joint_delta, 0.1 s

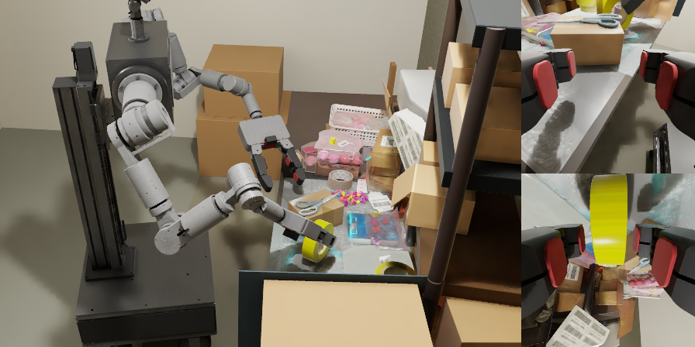R joints 117 -65 97 99 53 -92 -37, 592 -421 100, 52 47 -71, -69 72 -3, 90. L joints -105 -81 141 -95 -51 40 36, 542 -99 85, 22 -88 -43, -97 -24 -1, 106. Torso joints 553. Base. Camera 221 -1804 1311, 11 82 -56, 99 -13 0

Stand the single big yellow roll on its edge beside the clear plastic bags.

R499502500503501498501516 B500500500
